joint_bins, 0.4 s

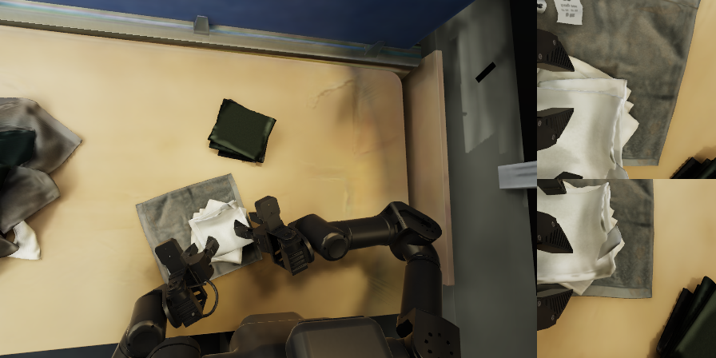R joints -54 -35 82 -132 -125 18 -79, 270 44 77, 24 30 -92, 41 -89 -18, 44. L joints 49 31 10 -159 108 36 76, 203 167 62, 32 -19 -93, 40 -86 31, 44. Camera 306 215 1018, 9 -25 -96, -2 -97 25

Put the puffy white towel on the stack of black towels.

123 128 138 128 133 122 131 0 127 128 125 131 125 127 127 0
